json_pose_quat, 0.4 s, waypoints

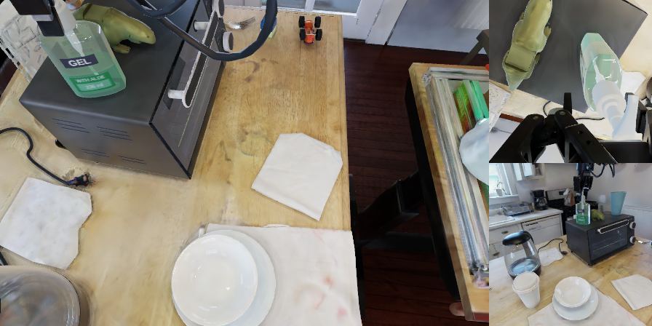R 748 40 332, 14 4 -99, -28 96 0, 57. Camera 509 346 574, 2 -46 -89, -100 -7 1
{"arm": {"position": [0.748, 0.040, 0.332], "rotation": [0.072, -0.141, 0.987, 0.009], "gripper": 0.057}}

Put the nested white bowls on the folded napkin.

{"arm": {"position": [0.722, 0.047, 0.422], "rotation": [0.067, -0.143, 0.987, 0.011], "gripper": 0.056}}
